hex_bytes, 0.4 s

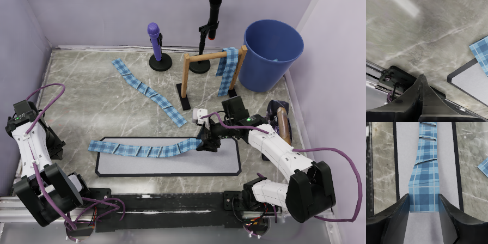R 102 854 396, -82 57 -1, 3 6 100, 44. L -392 888 346, -11 99 12, 73 0 68, 0. Camera 980, 5 87 49, 100 -6 0

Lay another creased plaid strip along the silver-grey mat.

52581F758805701804AF2800800800800800800FFF
